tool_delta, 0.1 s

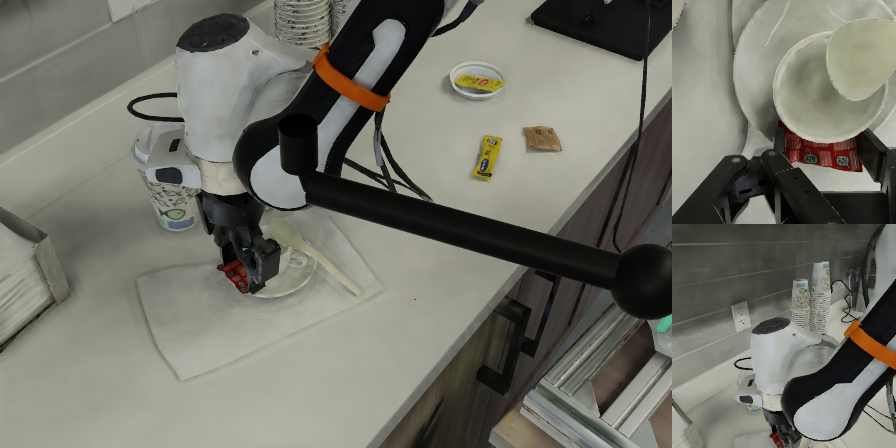R -116 731 635, 0 100 0, 66 0 -75, 57. Camera 764, 0 71 70, 100 0 0

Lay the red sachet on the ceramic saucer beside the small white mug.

R500500500500500500467
